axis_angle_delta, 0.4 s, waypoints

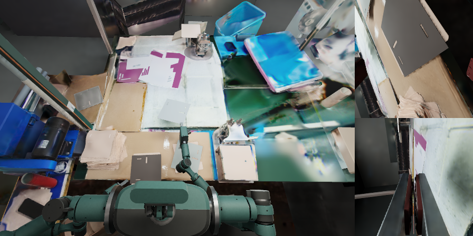R 499 -86 160, 97 10 -20, -20 -1 -98, 2. L 110 272 84, 59 -49 -64, -47 43 -77, 86. Camera 18 -36 1186, 46 -2 -89, 1 -100 2

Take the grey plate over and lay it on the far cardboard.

right position: -0.1 0.2 0.1; rotation: 0.70 -0.68 0.22 0.2; gripper: 0.0
left position: 12.6 -8.7 4.4; rotation: -0.59 -0.76 0.26 24.2
